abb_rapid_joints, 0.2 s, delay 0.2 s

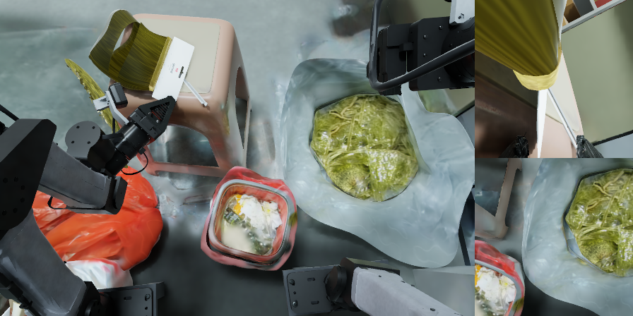R joints -14 78 100 -84 -7 -13, 277 -275 711, 47 1 -88, 0 -100 0, 94. L joints -8 121 27 86 34 -55, 396 79 476, 74 -67 -9, -28 -43 86, 26. Camera 75 -41 1011, 33 -3 -95, -9 -100 -1
T_ROB_R: MoveAbsJ [-14.2,77.9,99.6,-84.4,-6.7,-12.8], vmax, fine, tool0;
T_ROB_R: g_MoveTo 94.0;
T_ROB_L: MoveAbsJ [-7.6,120.9,27.5,86.4,34.0,-54.9], vmax, fine, tool0;
T_ROB_L: g_MoveTo 25.9;

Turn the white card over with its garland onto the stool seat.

T_ROB_L: MoveAbsJ [-5.0,118.4,23.7,87.0,35.8,-53.7], vmax, fine, tool0;
T_ROB_L: g_MoveTo 28.1;
